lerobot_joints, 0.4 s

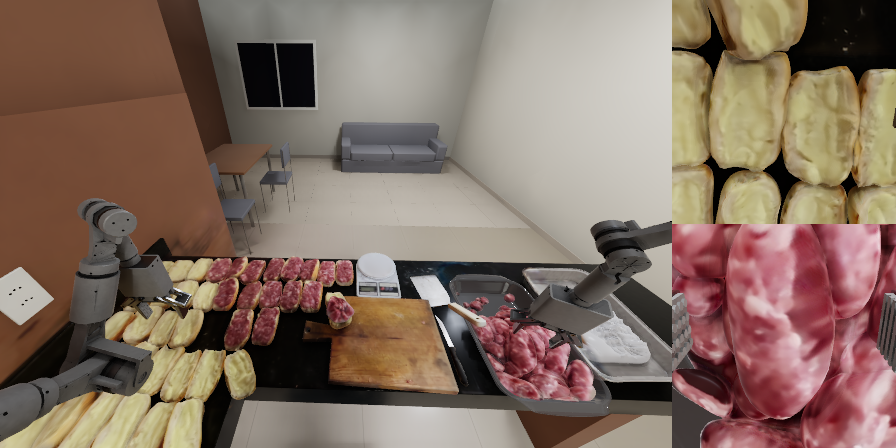R joints 1 24 -35 -112 72 42 98, 391 -526 114, 17 -10 -98, -51 -86 0, 71. L joints 43 91 -98 -109 -22 149 -29, 428 442 159, 3 2 -100, 1 -100 -2, 81. Torso joints 309. Base. Camera 54 1 695, 83 -1 -55, -1 -100 0
{"right_j1.pos": 1.0, "right_j2.pos": 24.1, "right_j3.pos": -35.2, "right_j4.pos": -111.7, "right_j5.pos": 71.9, "right_j6.pos": 42.3, "right_j7.pos": 98.2, "right_grip.pos": 88, "left_j1.pos": 43.3, "left_j2.pos": 90.9, "left_j3.pos": -97.6, "left_j4.pos": -108.5, "left_j5.pos": -21.6, "left_j6.pos": 148.7, "left_j7.pos": -29.0, "left_grip.pos": 100, "t1.pos": 309.1, "forward.pos": 0.0, "left.pos": 0.0, "turn_left.pos": 0.0}

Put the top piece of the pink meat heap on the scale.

{"right_j1.pos": -1.2, "right_j2.pos": 27.1, "right_j3.pos": -36.8, "right_j4.pos": -112.2, "right_j5.pos": 67.3, "right_j6.pos": 40.1, "right_j7.pos": 104.3, "right_grip.pos": 92, "left_j1.pos": 43.2, "left_j2.pos": 90.9, "left_j3.pos": -97.6, "left_j4.pos": -108.5, "left_j5.pos": -21.6, "left_j6.pos": 148.7, "left_j7.pos": -29.0, "left_grip.pos": 100, "t1.pos": 309.1, "forward.pos": 0.0, "left.pos": 0.0, "turn_left.pos": 0.0}
